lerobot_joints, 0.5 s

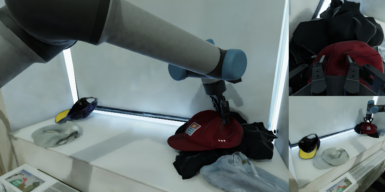R joints -226 -37 54 -123 -98 33, 681 -563 119, 8 -29 -95, -98 -18 -3, 41. Camera 49 -434 341, 94 28 -21, 28 -96 -5
{"j1.pos": -226.0, "j2.pos": -37.0, "j3.pos": 54.0, "j4.pos": -123.1, "j5.pos": -98.2, "j6.pos": 32.7, "grip.pos": 48}

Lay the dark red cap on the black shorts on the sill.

{"j1.pos": -225.9, "j2.pos": -37.0, "j3.pos": 54.1, "j4.pos": -123.3, "j5.pos": -98.2, "j6.pos": 32.7, "grip.pos": 77}
